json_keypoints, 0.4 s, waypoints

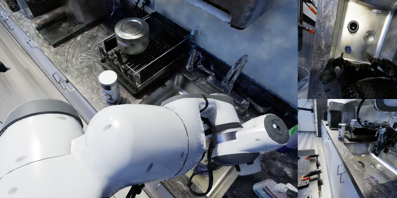R 559 -221 72, 2 18 -98, 99 15 5, 83. Camera 227 -191 798, 40 36 -84, 68 -74 1
{"arm": {"points": [556.3, -242.3, 190.3, 508.4, -228.7, 69.6, 610.1, -213.2, 74.9]}}

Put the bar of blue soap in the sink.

{"done": true}
